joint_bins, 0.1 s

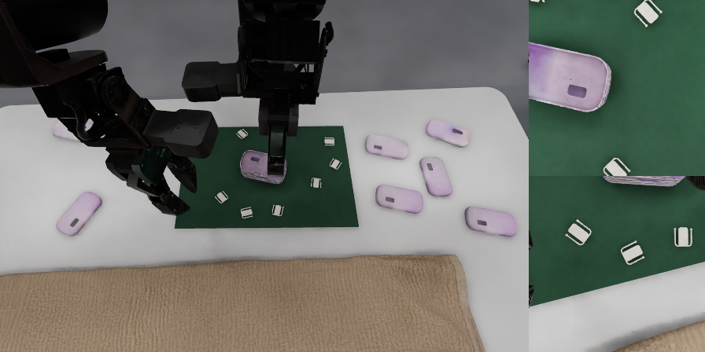R joints -95 -37 115 -91 -60 45 27, 488 -150 59, 6 24 -97, 96 -27 0, 29. L joints -82 14 -99 -97 28 77 -46, 413 9 59, 0 1 -100, -100 10 0, 60. Camera 715 -23 559, -47 1 -88, 4 100 -1

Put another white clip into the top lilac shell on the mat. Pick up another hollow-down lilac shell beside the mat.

128 128 128 128 128 128 128 78 135 134 140 124 131 142 136 162
